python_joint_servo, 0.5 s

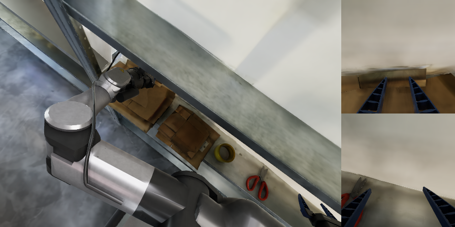R joints 19 -23 -34 -142 123 -72 70, 337 -327 124, 77 19 -60, 26 -97 2, 101. L joints 28 87 0 -86 -15 -14 -10, 378 589 81, 79 1 -61, 2 -100 1, 41. Camera 8 333 735, 38 8 -92, 59 -79 18
right.servo_j([0.327, -0.395, -0.588, -2.473, 2.154, -1.248, 1.223])
right.gripper.move(0.101)
left.servo_j([0.494, 1.517, -0.004, -1.493, -0.261, -0.252, -0.174])
left.gripper.move(0.041)

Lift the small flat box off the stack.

left.servo_j([-0.289, 1.471, -0.620, -0.835, -0.551, -0.650, -0.432])
left.gripper.move(0.042)
